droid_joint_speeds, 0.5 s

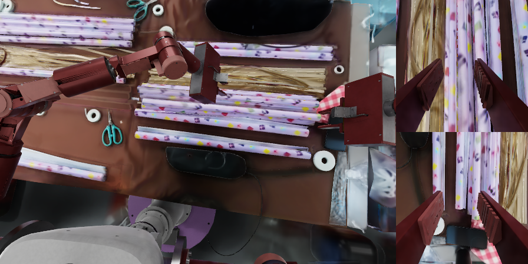R joints 17 9 10 -92 112 100 -73, 440 -544 223, 1 35 -94, 100 -3 0, 37. L joints -24 111 17 -47 -130 55 33, 549 -243 142, -2 -53 -85, -100 3 0, 35. Base. Camera 290 -210 820, 14 6 -99, 8 -100 -5

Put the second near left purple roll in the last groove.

done
